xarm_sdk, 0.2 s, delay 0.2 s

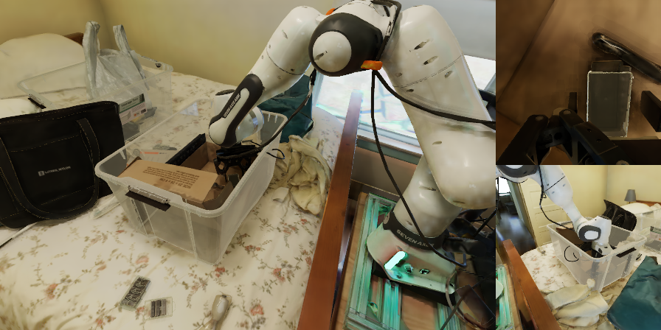R 571 -109 42, -14 2 -99, 78 62 -9, 64. Camera 211 571 716, 32 -72 -62, -89 -45 5
arm.set_servo_cartesian([571.2, -109.4, 41.8, -174.6, -5.8, 127.9])
arm.set_gripper_position(621)

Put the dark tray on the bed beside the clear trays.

arm.set_servo_cartesian([573.0, -110.3, 26.8, -173.9, -5.0, 126.7])
arm.set_gripper_position(627)
